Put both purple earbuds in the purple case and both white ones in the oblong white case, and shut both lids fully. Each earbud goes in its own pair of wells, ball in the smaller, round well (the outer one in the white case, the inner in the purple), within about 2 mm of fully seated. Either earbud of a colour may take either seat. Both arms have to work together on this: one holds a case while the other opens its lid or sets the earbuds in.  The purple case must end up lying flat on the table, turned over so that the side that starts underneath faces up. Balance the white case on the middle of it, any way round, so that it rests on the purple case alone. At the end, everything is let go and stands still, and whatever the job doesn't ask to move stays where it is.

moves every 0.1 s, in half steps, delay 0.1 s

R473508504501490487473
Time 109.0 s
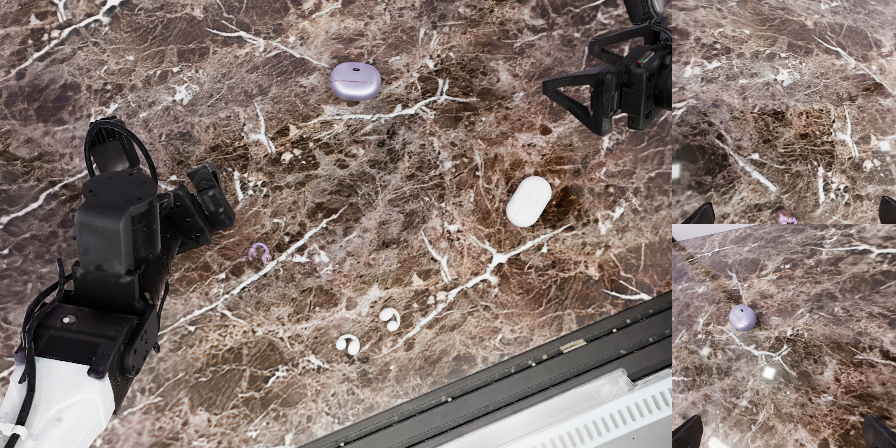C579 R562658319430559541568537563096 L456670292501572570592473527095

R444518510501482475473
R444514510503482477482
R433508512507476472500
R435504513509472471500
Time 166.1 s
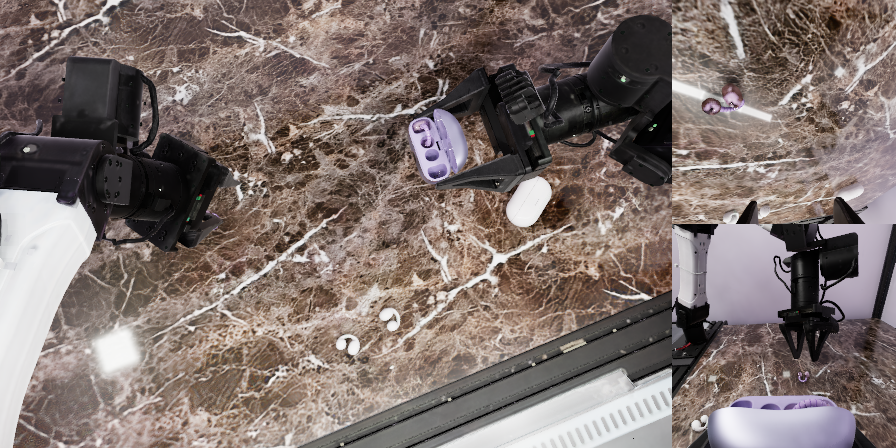C579 R522646292405503470470501595064 L470672287543589511541470586044

L455524482459450522500
L458522481461452521500
L464514482469462518500
L471514482474470516500
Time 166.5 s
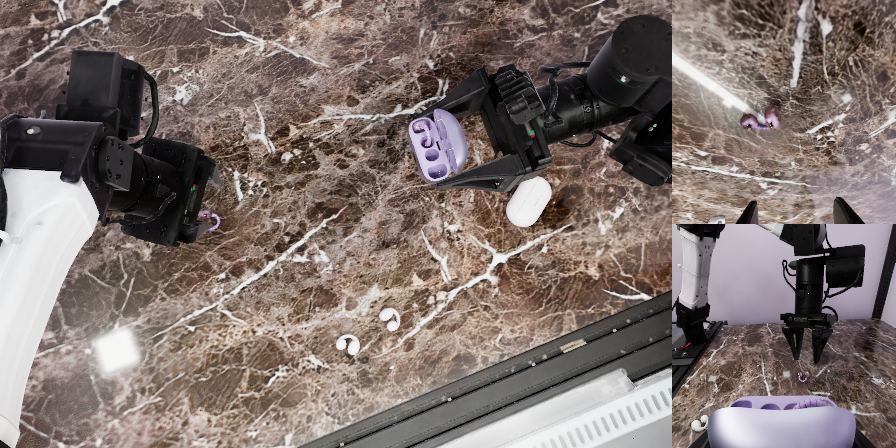C579 R522646292405503470470501595064 L465676287535593504523487596044

L477512482480476513500
L480512486482480512500
L479512487482482512500
L479512487485484511500
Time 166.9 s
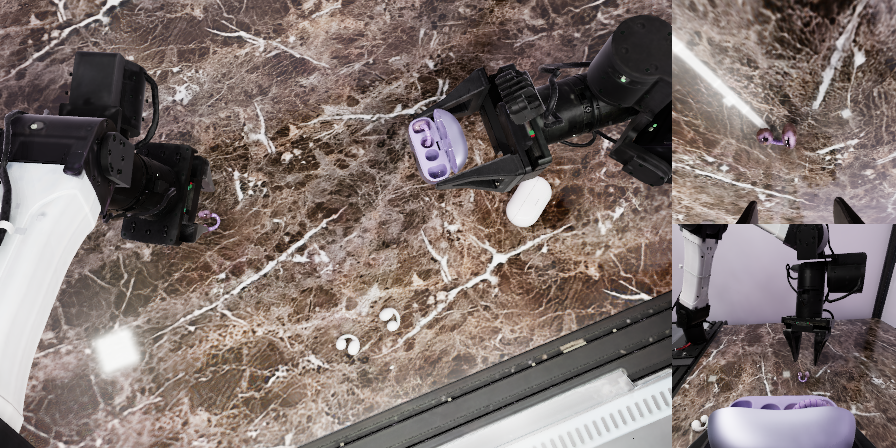C579 R522646292405503470470501595064 L463679286532595502514494599044

L479512487485484511500
L483506489487488510500
L485502488488490508500
L490500487490494509500
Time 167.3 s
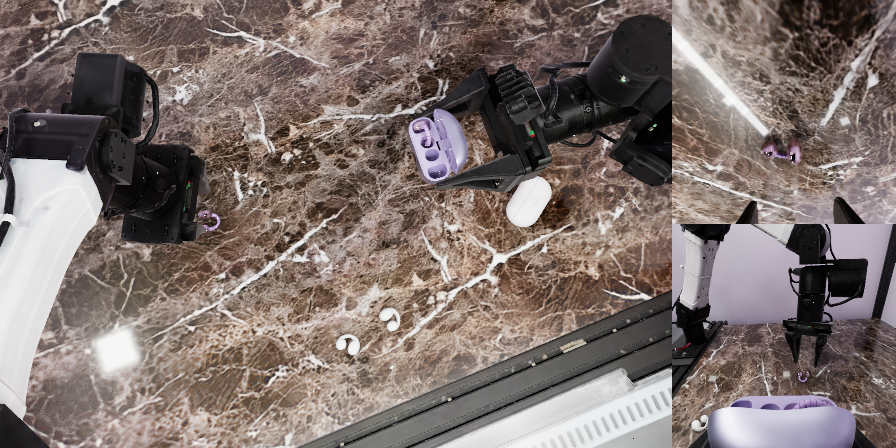C579 R522646292405503470470501595064 L462681286530596500508497600044

L490498487491496507500
L489496489493496508500
L492496488493496508500
L493496491493498506500
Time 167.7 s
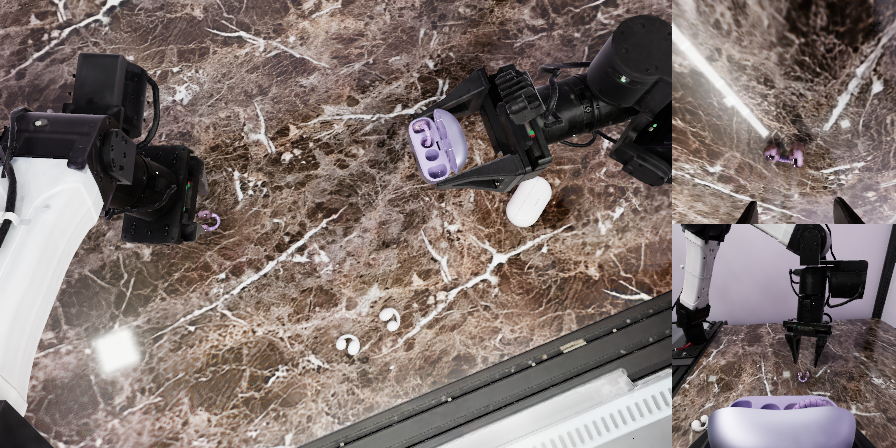C579 R522646292405503470470501595064 L461682286528596499507499600044

L495496491494498504500
L498498493
L500500496
hold
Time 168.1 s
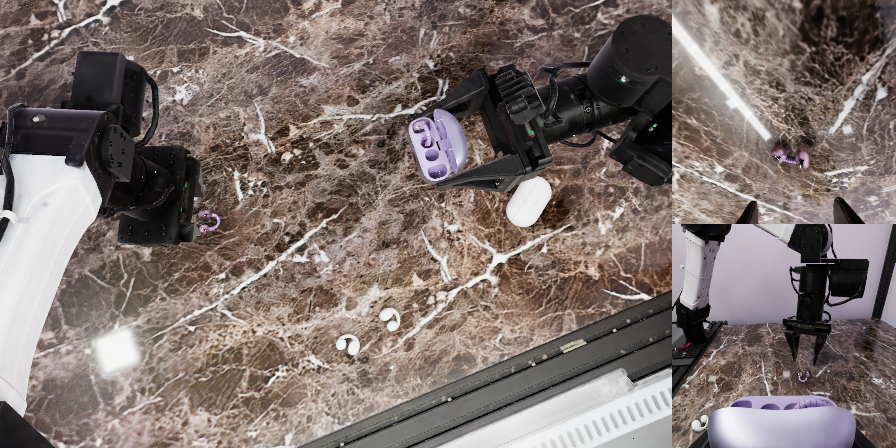C579 R522646292405503470470501595064 L460681285526596497506501600044

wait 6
L506500502
L508500501501504498500
L508500501
L506500502
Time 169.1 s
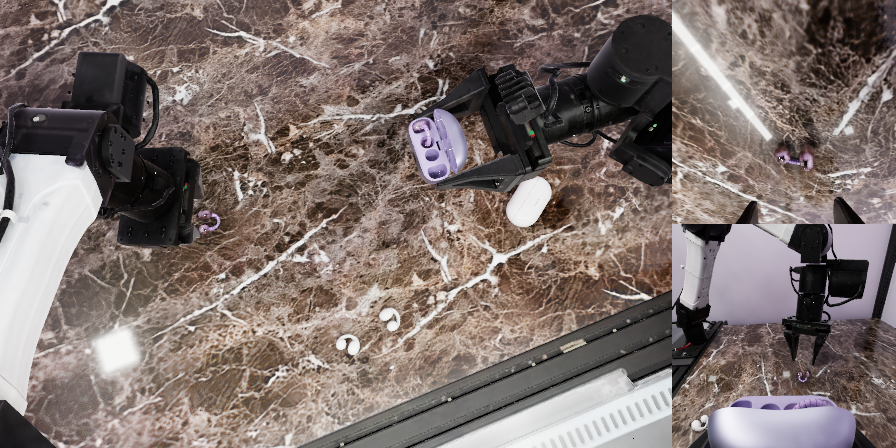C579 R522646292405503470470501595064 L460681285526597496506502600044

L506500500
L504500500
L504500500
L504500500
L504500500
L504500500
L504500500
L504500500
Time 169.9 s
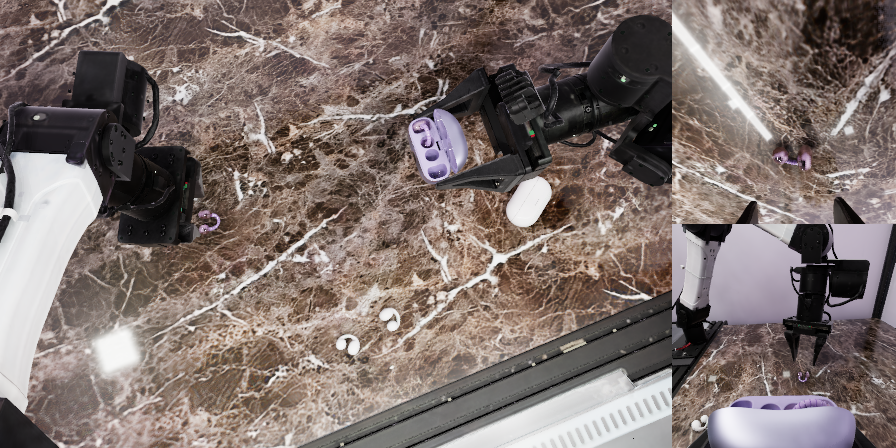C579 R522646292405503470470501595064 L460681285526597497506502600044

hold
hold
hold
hold
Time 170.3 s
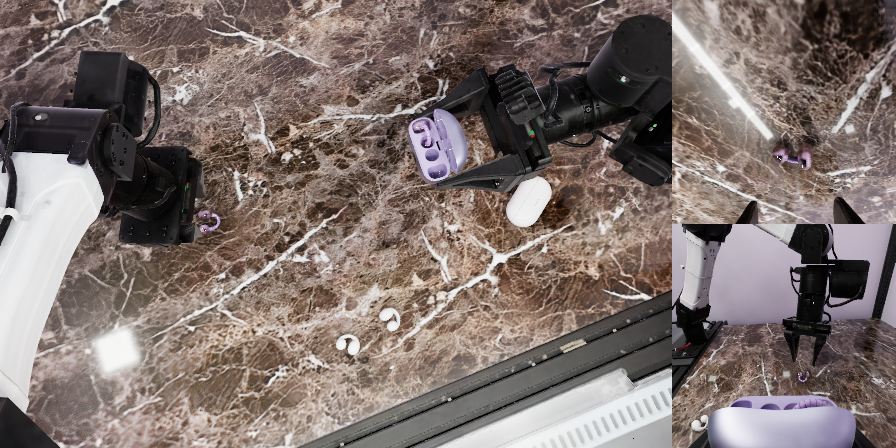C579 R522646292405503470470501595064 L460681285527596496507502600044

hold
L500516500502496501500
L498528499502492501500
L499538497499490502500
L498542495497490501500
L497532497499490502500
L497532497499492502500
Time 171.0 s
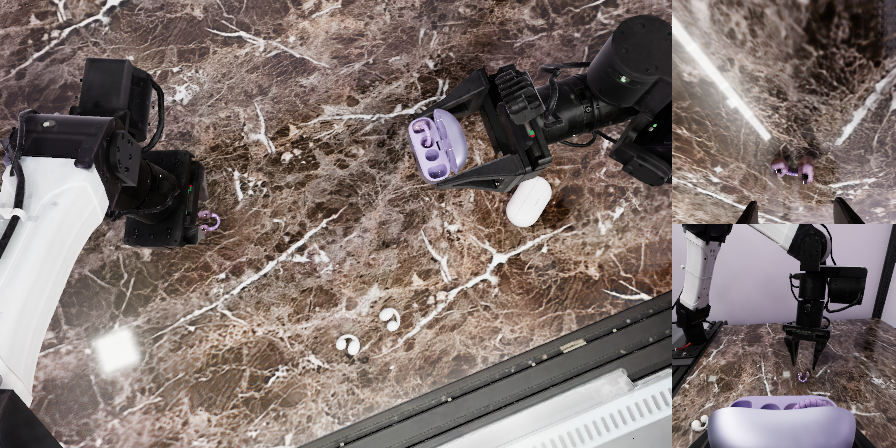C579 R522646292405503470470501595064 L461685285527596497505501600044

L498530495497492501500
L498530495497494501500
L497532492497494501500
L497528490497494501500
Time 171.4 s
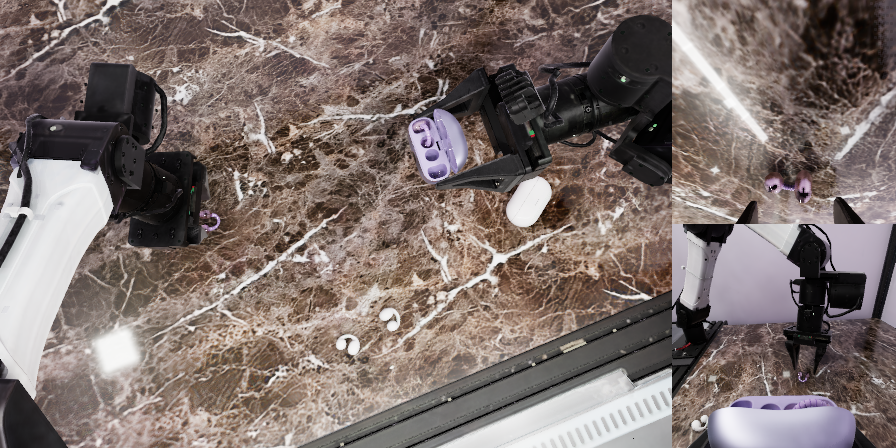C579 R522646292405503470470501595064 L461687285527596498504501600044

L497522490497494501495
L497518492497494501495
L497518492497494501494
L497520490496494500495
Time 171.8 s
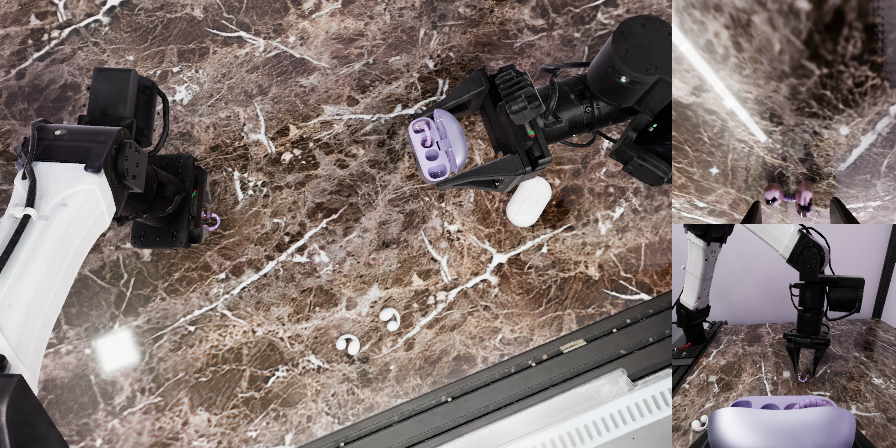C579 R522646292405503470470501595064 L461689286527596499504500600040

L496518490495494502495
L496516488495496502500
L496514488496496500500
L496512490496496500500
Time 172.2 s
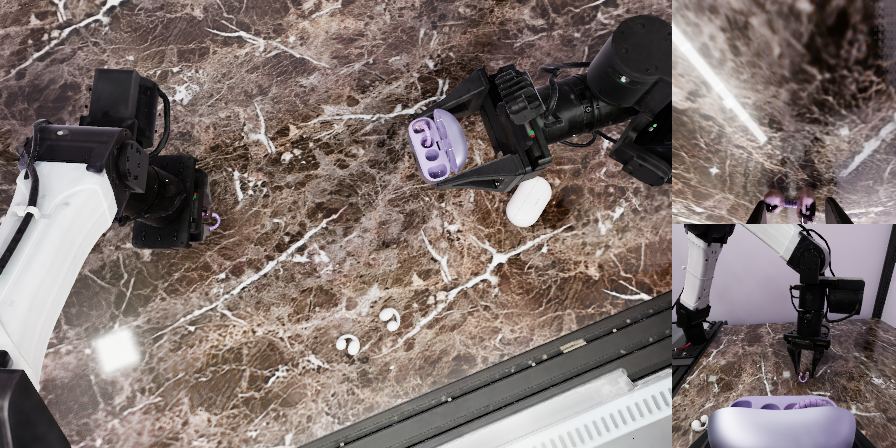C579 R522646292405503470470501595064 L461690286527596499504500600035

L496512490496496500500
L497510490497496501495
L497508492497496501495
L497504497499496502494
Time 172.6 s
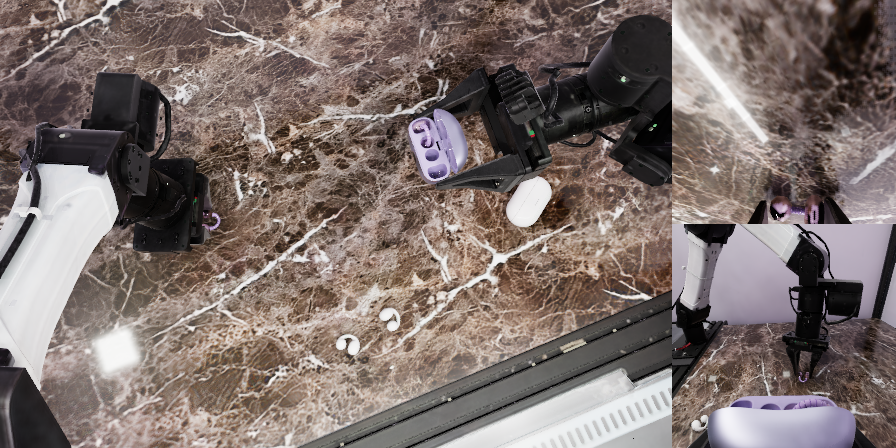C579 R522646292405503470470501595064 L461691284527596497503502600032

L497498503500498500494
L497498501500498500494
L497498501500500500494
L500498500500500500495
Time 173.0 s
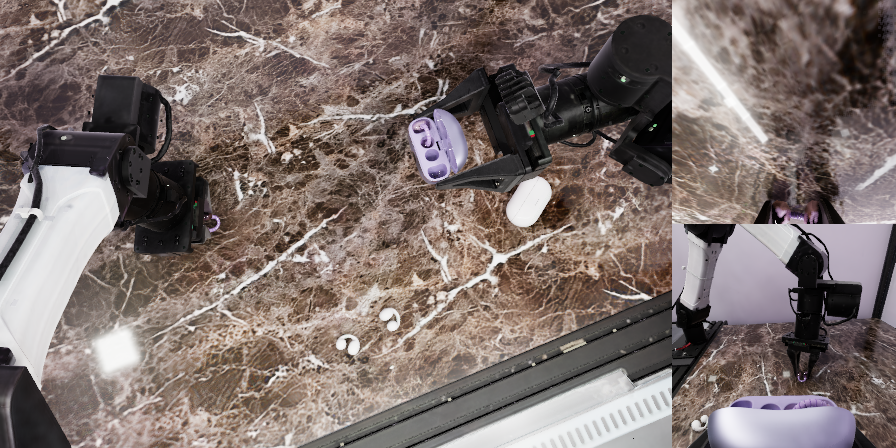C579 R522646292405503470470501595064 L461691284527596497502502600028

L500498500500500500495
L500498500500500500507
hold
hold
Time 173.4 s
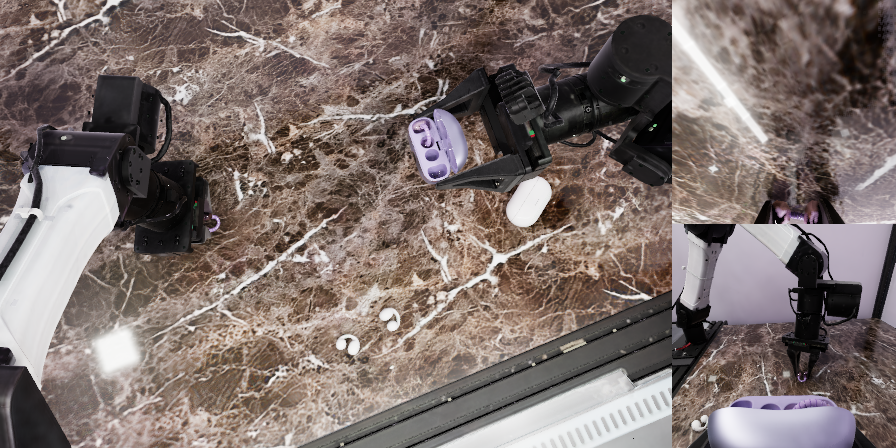C579 R522646292405503470470501595064 L461691284527596497502502600028

hold
L500476500503504503500
L499452502506508507500
L499452504516518515500
L495452507527528524500
L496454511536538529500
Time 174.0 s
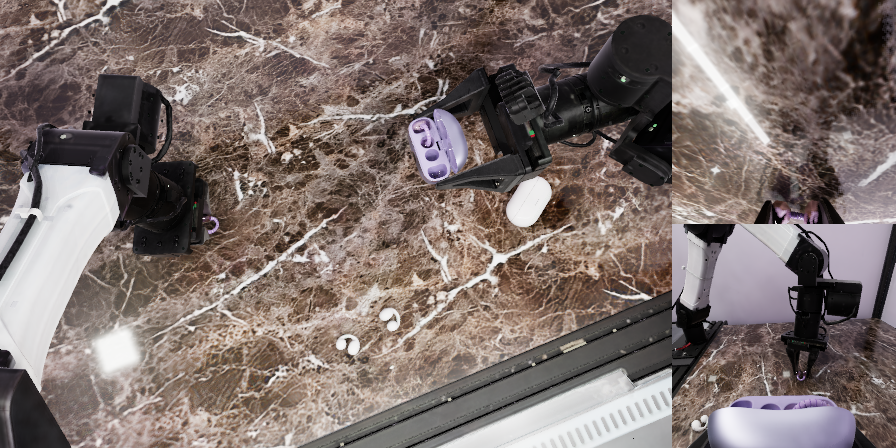C579 R522646292405503470470501595064 L460690283524597497504502600028

L494464510541542533500
L490472515542542536500
L486478520544540537500
L486476525543540538500
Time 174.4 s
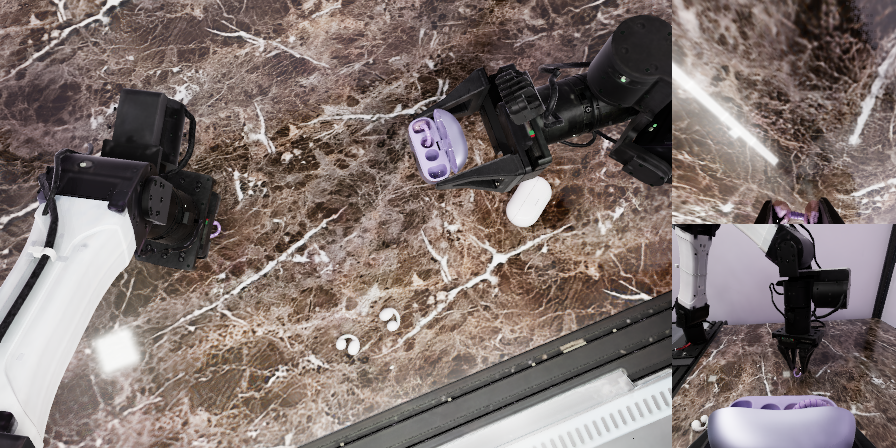C579 R522646292405503470470501595064 L462687282513599506522491597028

L486472529545540539500
L485470533547540540500
L485468533548538543500
L484466535548538543500
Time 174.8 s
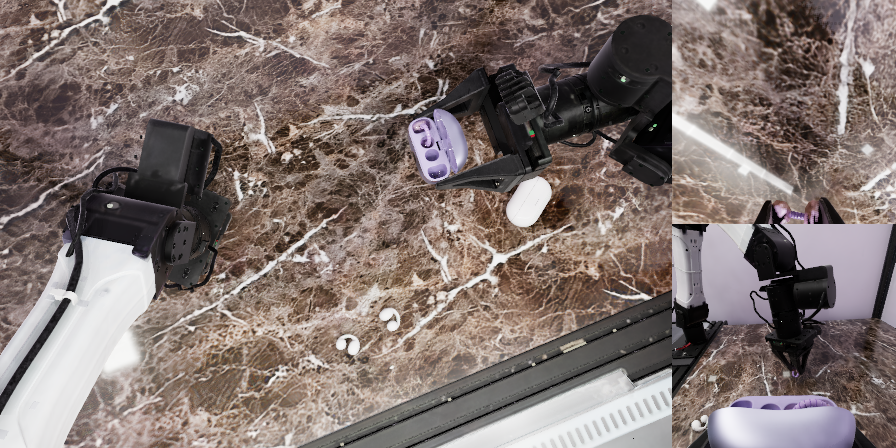C579 R522646292405503470470501595064 L461687281500598519542482589028

L487464538549536545500
L486462540549534545500
L486460540551532546500
L486458542550530548500
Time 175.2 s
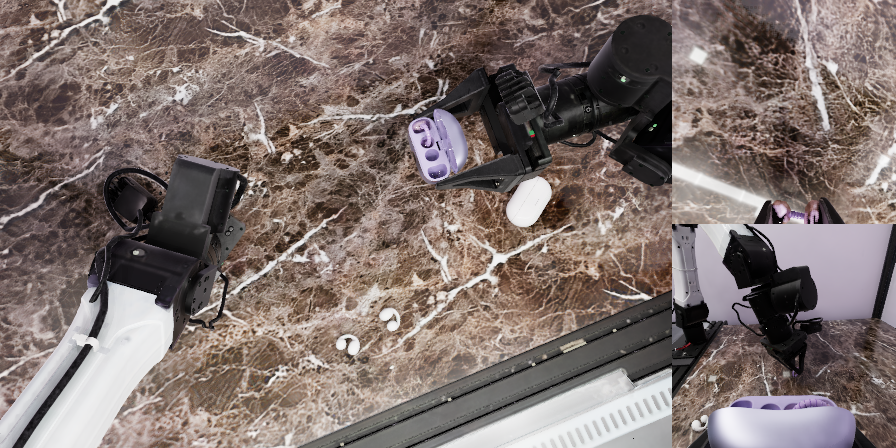C579 R522646292405503470470501595064 L461688281488593535560479577028

L488454542552528548500
L489450545551526550500
L489448545553522551500
L488446547553520551500
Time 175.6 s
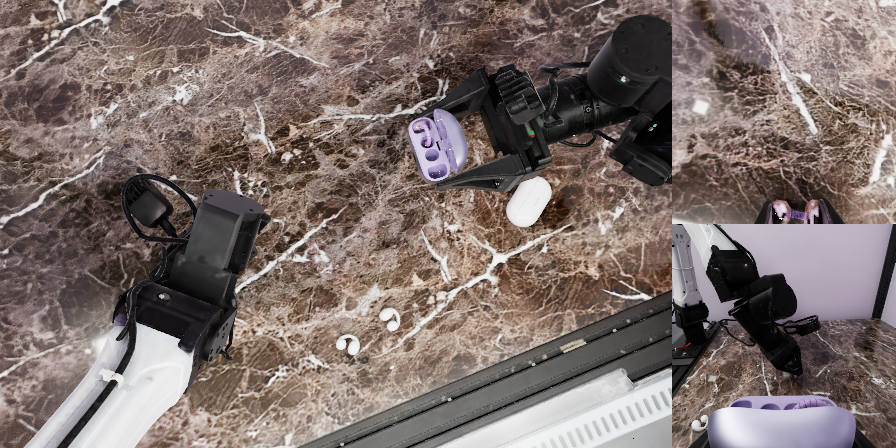C579 R522646292405503470470501595064 L460688282478583551575482563028

L487444544555516552500
L487442544555512552500
L489444543554510554500
L488450541554504554500
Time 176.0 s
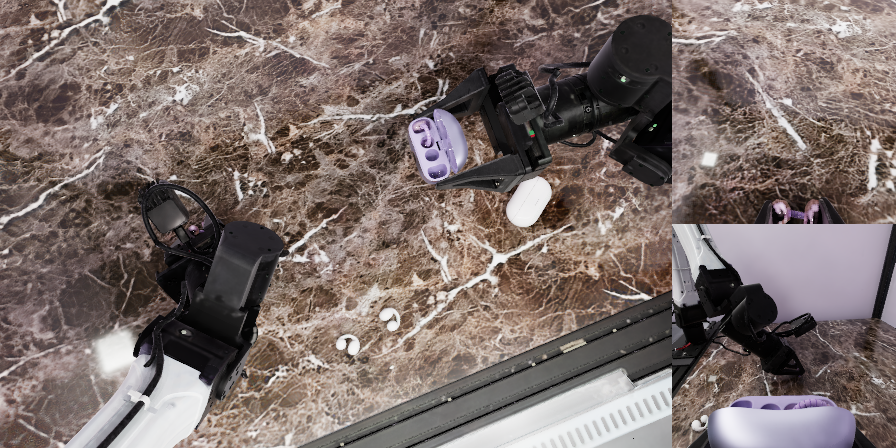C579 R522646292405503470470501595064 L459687284468567567585489551028

L489458534551500555500
L489470528542496540500
L490472526535494527500
L489476522527492513500
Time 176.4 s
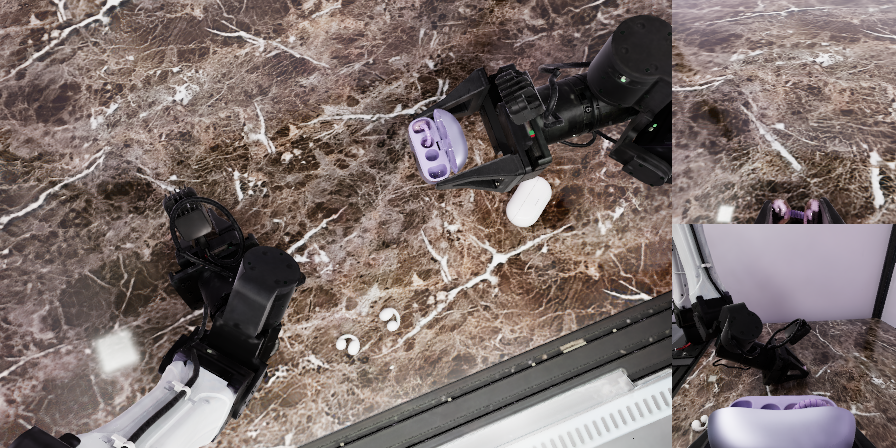C579 R522646292405503470470501595064 L459688287459548578589502546028

L490482513520492508500
L492488510515494506500
L491492505513494505500
L492496503509496504500
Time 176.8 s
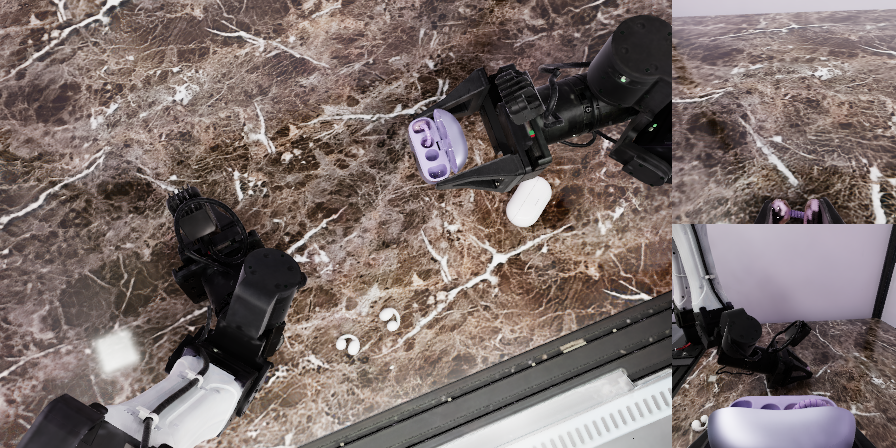C579 R522646292405503470470501595064 L459688289457542580588501547028

L494498500507496505500
L495502496505496504500
L497502492504496506500
L498502488504498506500
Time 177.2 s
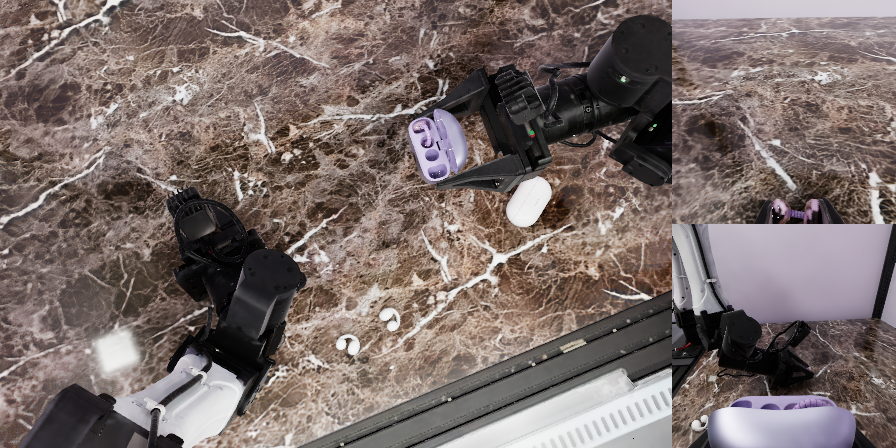C579 R522646292405503470470501595064 L459688289457540581588499547028

L497502490502498505500
L496504490
L496504494
L494504493
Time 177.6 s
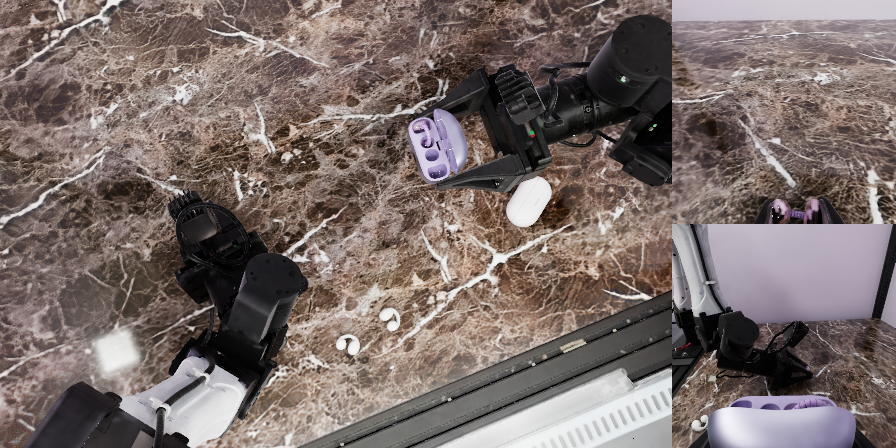C579 R522646292405503470470501595064 L459688289457538581588499548028

L494504493
L494502493
L496502494
L496502494
L495502496
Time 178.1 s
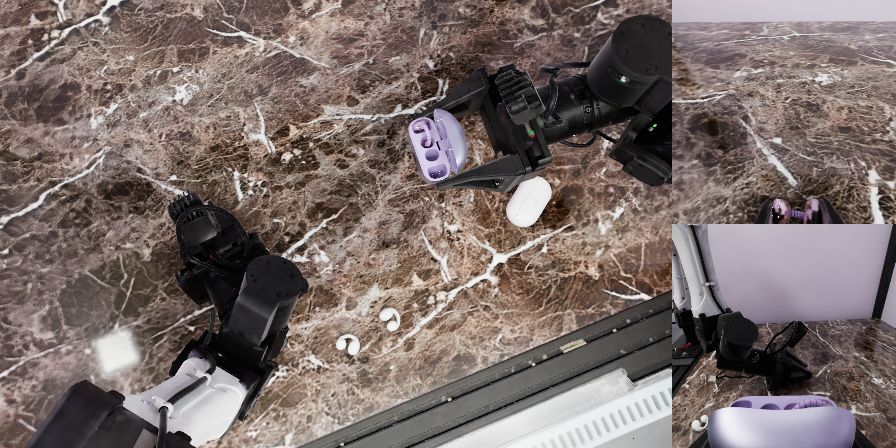C579 R522646292405503470470501595064 L459688288456538582588499548028

L497502497
L496502499
hold
hold
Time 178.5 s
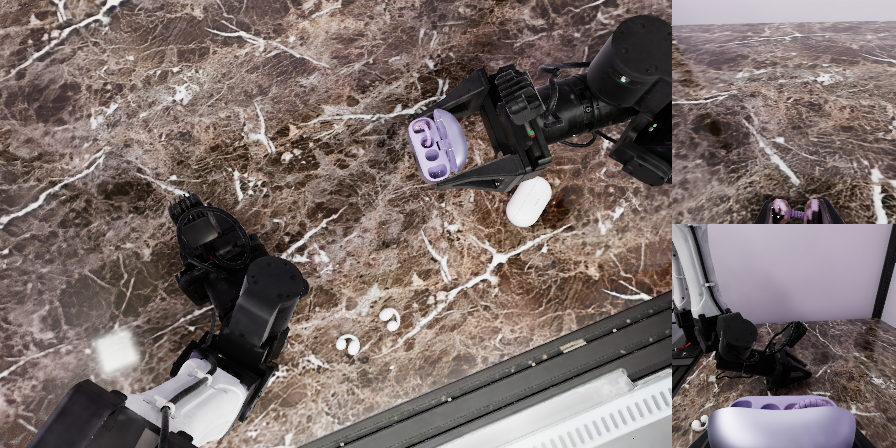C579 R522646292405503470470501595064 L459688288455537581588500548028

hold
L498502499498500499518
L500502500498500499518
L500500500500500500513
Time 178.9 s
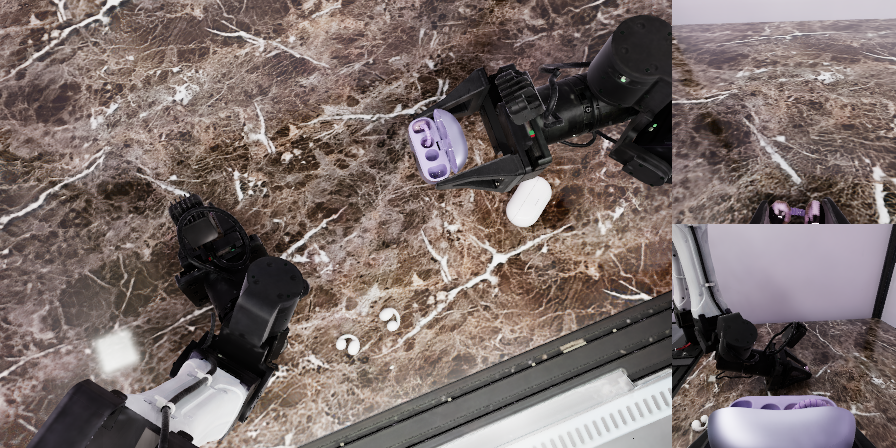C579 R522646292405503470470501595064 L458688287455538581588502548038

L506492507
L505488509506500496500
L505488509506500496500
L503466508506500496500
L505444509506500496500
L506438507493504495500
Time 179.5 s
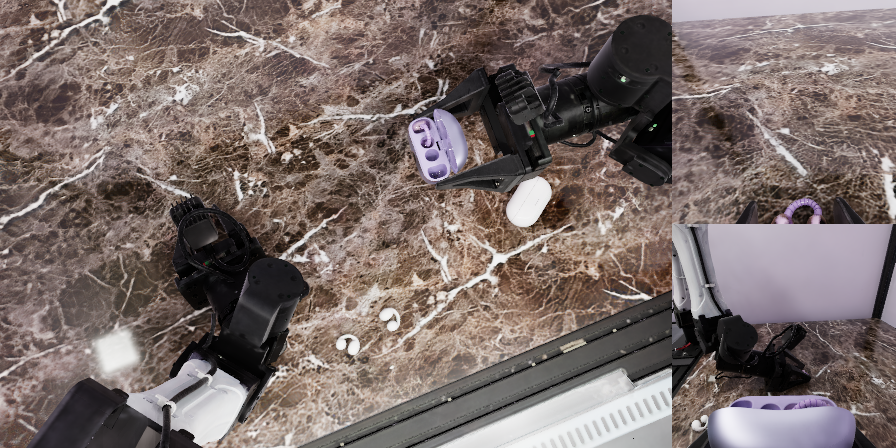C579 R522646292405503470470501595064 L458689287454539580588504548045

L508438507483506493500
L508458507467510491500
L505482504454512491500
L498504495442512490500
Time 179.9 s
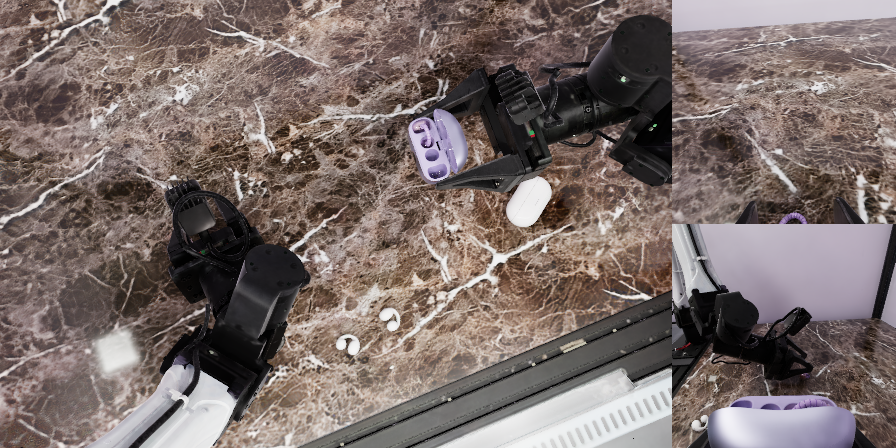C579 R522646292405503470470501595064 L460680288458544579589505545045

L498512488436512488500
L500512483436510483500
L501508481437508479500
L501504477439504476500
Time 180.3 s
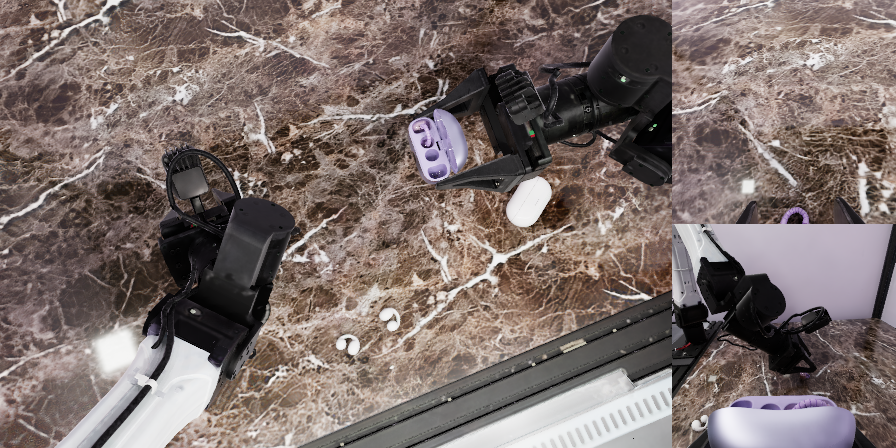C579 R522646292405503470470501595064 L459681290464568564592513537045

L501504475439502476500
L502508473439500474500
L504518469436498472500
L501520464434494472500
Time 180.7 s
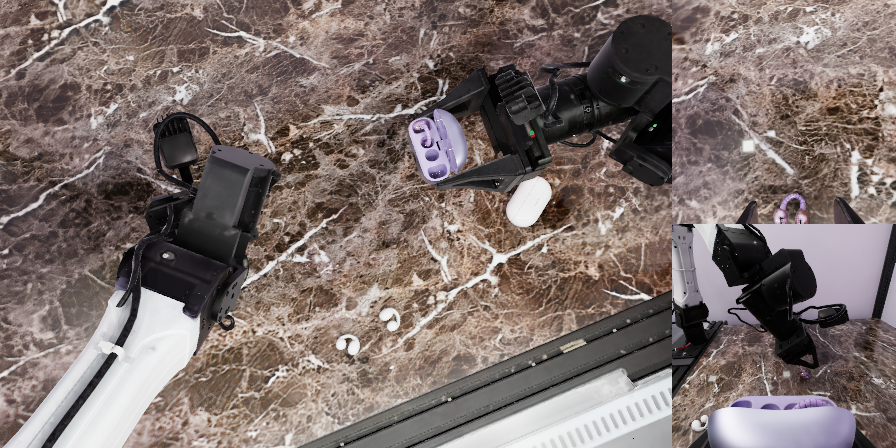C579 R522646292405503470470501595064 L460679290472583548593512534045

L503514465436492471500
L504508463437490469500
L505506461440488468500
L505504459440486466500
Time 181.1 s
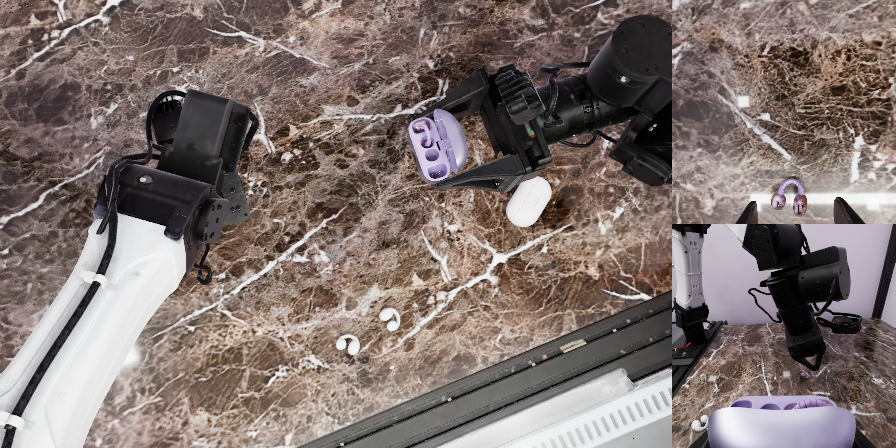C579 R522646292405503470470501595064 L460680290481595524594510534045

L505502459440484466500
L508500458440482466500
L509498461441480464500
L509498456441476464500
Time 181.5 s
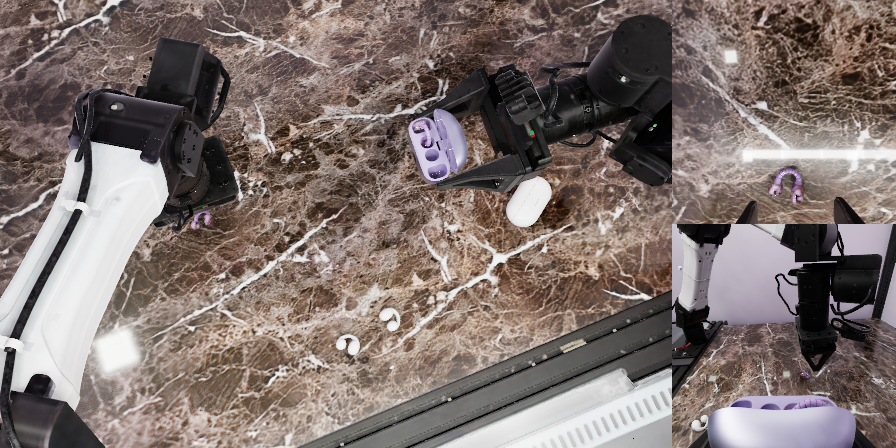C579 R522646292405503470470501595064 L459682290494600501592505538045

L509494456442474462500
L509490456455480472500
L511486457467486480500
L512482459477490487500
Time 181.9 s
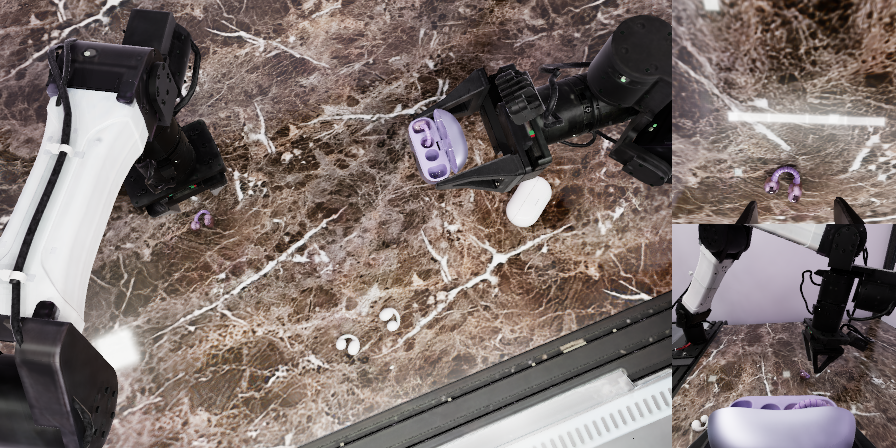C579 R522646292405503470470501595064 L459684289508598480589502545045

L514480471485492490500
L512482481490494492500
L508484484492494493500
L508486486493494495500
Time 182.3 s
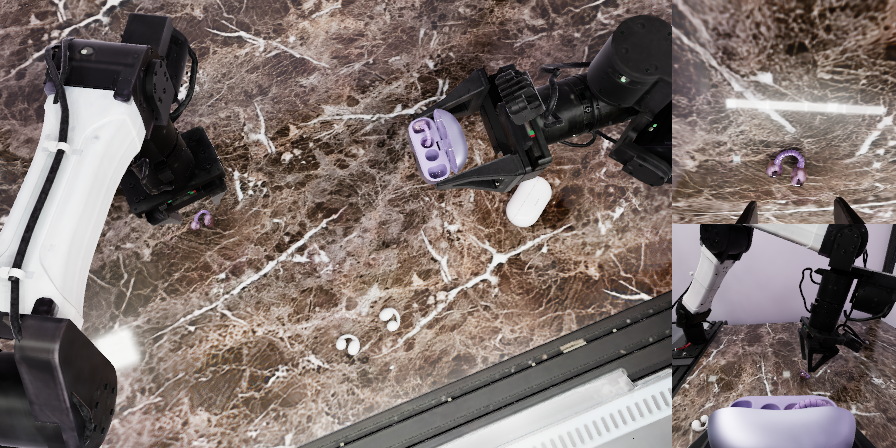C579 R522646292405503470470501595064 L460683286511597477589501546045

L504490489494496498500
L500492496
L498496499
hold
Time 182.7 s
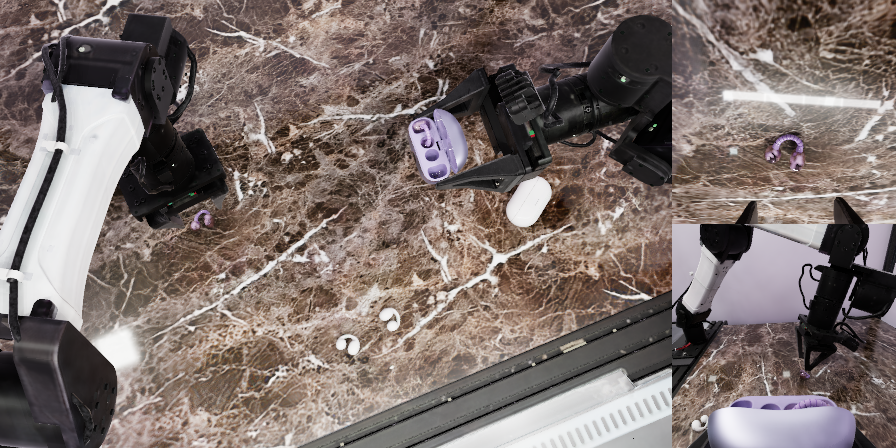C579 R522646292405503470470501595064 L461681285513596474588501548045

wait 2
L496516500500512500500
L492528499500524500500
L492528499500524500500
L492538499500526500500
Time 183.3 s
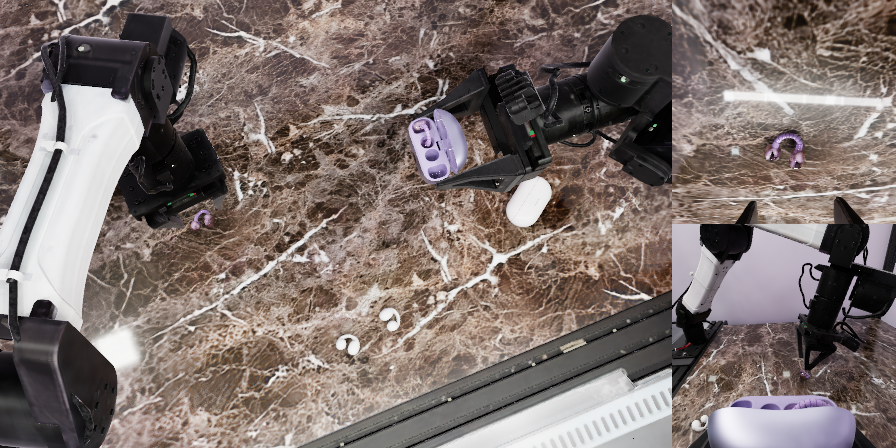C579 R522646292405503470470501595064 L461681285513596474589500545045

L490544498499524502500
L491548496499524504500
L490544498499520504500
L490540498500516504500
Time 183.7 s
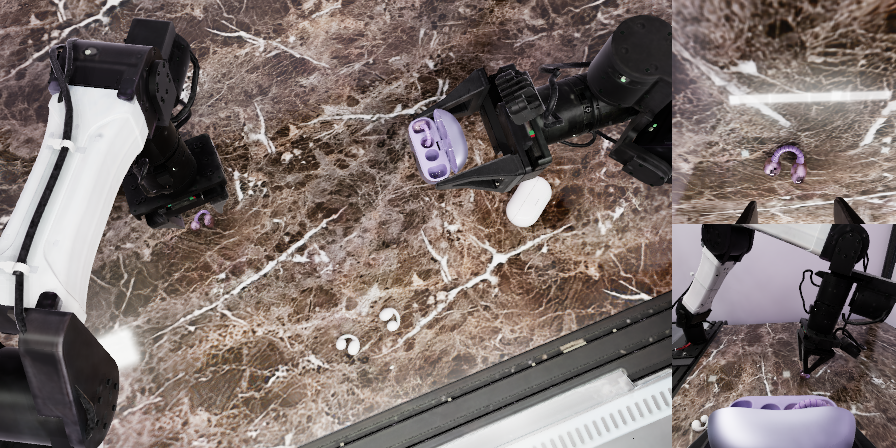C579 R522646292405503470470501595064 L461684285512595473592499538045

L492538499500512504500
L493538497500510504500
L494532500500510504500
L494530500500508504495
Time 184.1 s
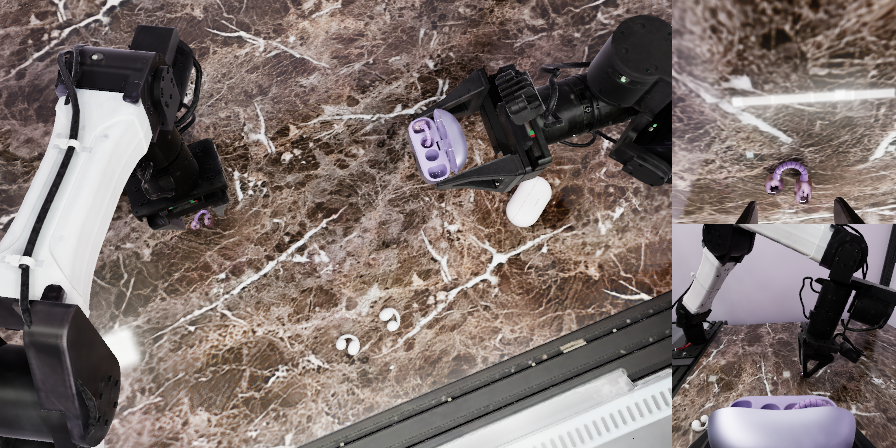C579 R522646292405503470470501595064 L460687285511595473593499536045

L494526498500508504495
L493526497499508504494
L493528495498508506495
L493524497498508506495
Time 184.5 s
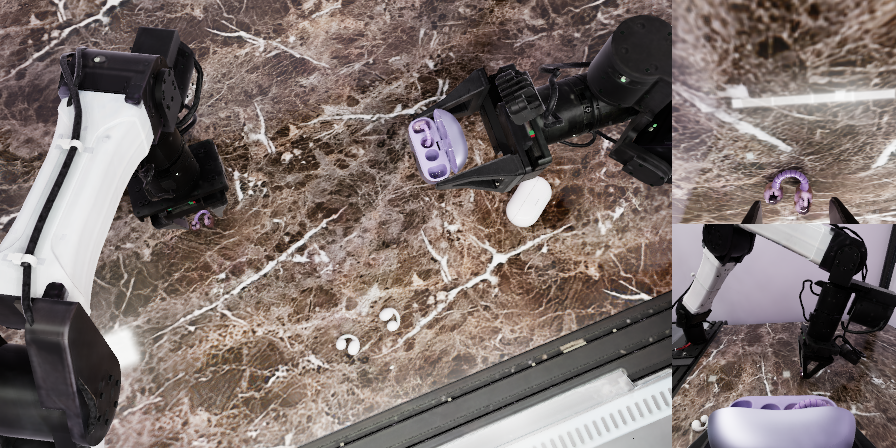C579 R522646292405503470470501595064 L460688285511596473594499535039

L494524498499508504500
L495522496499508504500
L494520498500508504500
L494520498500506504500
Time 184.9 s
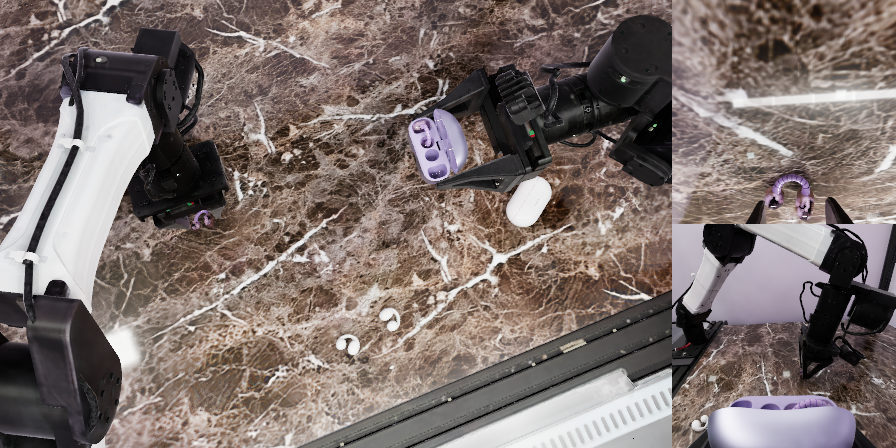C579 R522646292405503470470501595064 L460689285511596473594499535035

L495520496499506504495
L495516496499506504495
L497512497499506504494
L499506497499504502494
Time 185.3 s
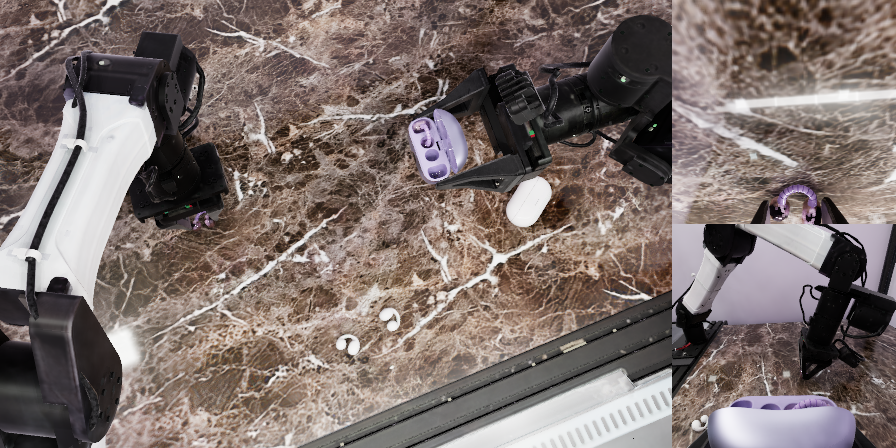C579 R522646292405503470470501595064 L460690285510596472594500533030

L501502498499502502494
L501502498500500500494
L501502498500500500495
L500502500500500500495
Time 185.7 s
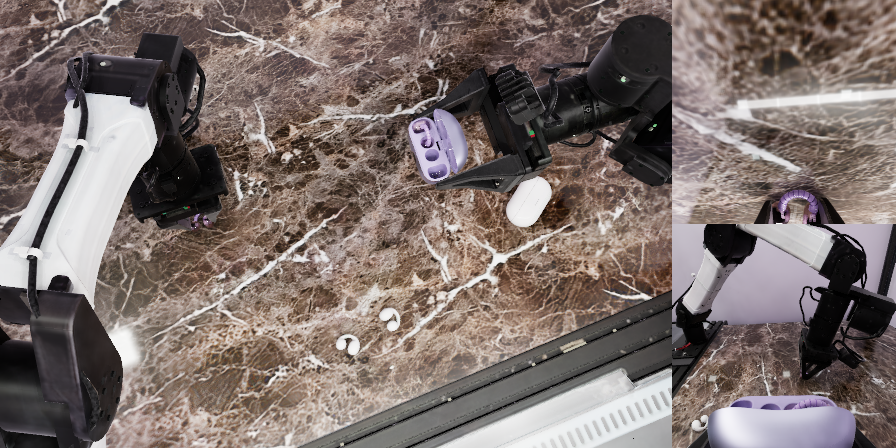C579 R522646292405503470470501595064 L459691285509596472595501532028

L500502500500500500507
hold
hold
hold
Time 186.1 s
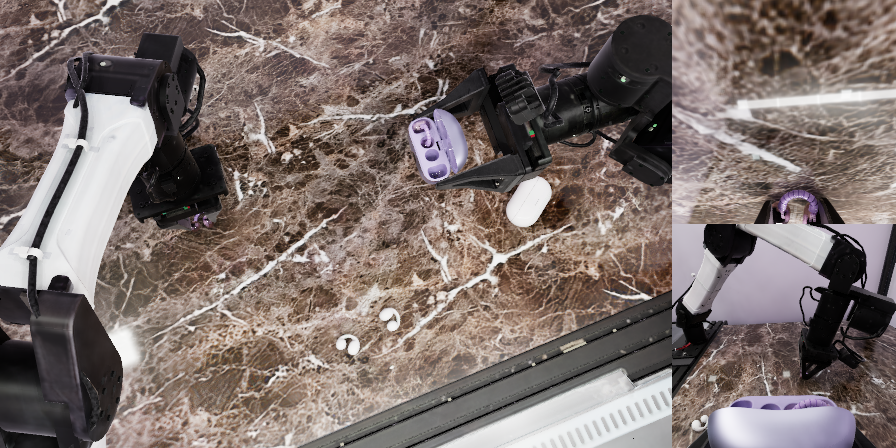C579 R522646292405503470470501595064 L459691285509596472595501532028

L503468499
L503434499503500499500
L513418501514506491500
L522406504528514483500
L536400506542520476500
L548398508549522470500
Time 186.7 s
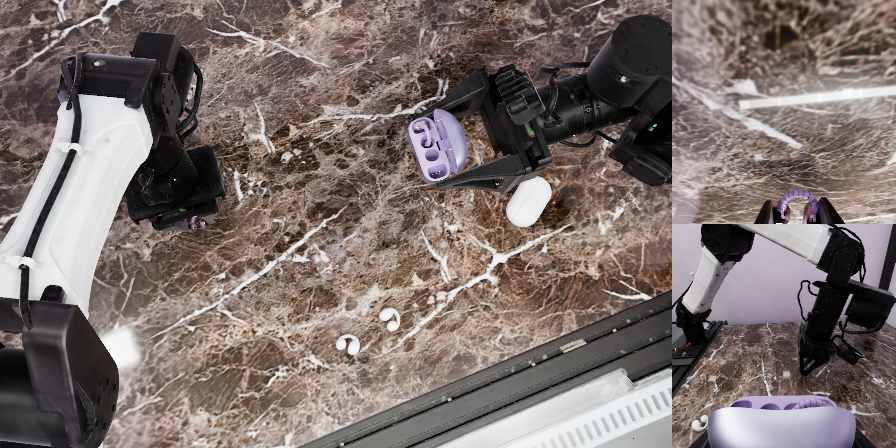C579 R522646292405503470470501595064 L459687283509596474596499529028

L561406520554524467500
L566416524554526466500
L568426525554528466500
L568426525554530466500
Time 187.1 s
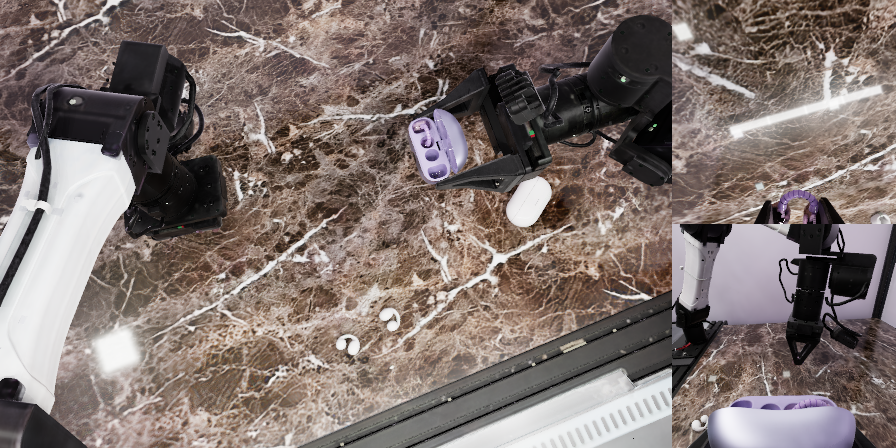C579 R522646292405503470470501595064 L465678281518598490597484517028

L570422530557530464500
L572416531559530465500
L572414531559532465500
L573414529561532466500
